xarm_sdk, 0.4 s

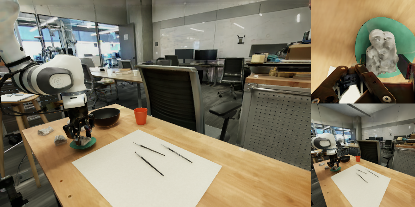R 460 156 40, 0 -1 -100, 94 35 -1, 49. Camera 240 -468 387, 70 64 -31, 67 -74 -2
arm.set_servo_cartesian([459.6, 155.7, 40.0, -179.6, 0.6, 110.3])
arm.set_gripper_position(504)

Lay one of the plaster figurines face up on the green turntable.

arm.set_servo_cartesian([464.9, 160.7, 34.0, -179.6, -0.5, 110.4])
arm.set_gripper_position(693)
